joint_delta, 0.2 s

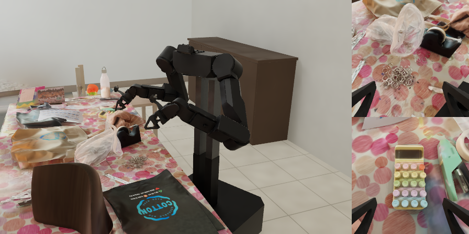R joints 36 15 -48 -121 -30 -25 63, 222 -555 70, 37 -54 -76, -83 -56 0, 99. L joints 31 -28 -31 112 58 -21 -70, 507 45 194, 29 -73 -62, -93 -37 0, 99. Torso joints 80. Base. Camera 1551 1141 778, -70 -63 -34, -67 74 0

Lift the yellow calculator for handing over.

R498498503508500502494500 L500500500500500500500499 B500500500
